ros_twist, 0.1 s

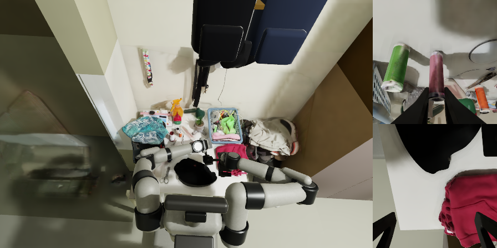R 301 -181 148, -1 0 -100, 100 -2 -1, 89. L 491 -69 65, 45 13 -88, -26 96 0, 17. Camera -140 40 1215, 57 -1 -82, 2 -100 3

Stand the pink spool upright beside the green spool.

right_twist: {linear: {x: 0.000, y: 0.000, z: 0.000}, angular: {x: 0.00, y: 0.00, z: 0.00}}
right_gripper: {position: 0.089}
left_twist: {linear: {x: -0.011, y: -0.004, z: -0.001}, angular: {x: 0.00, y: 0.00, z: 0.00}}
left_gripper: {position: 0.007}
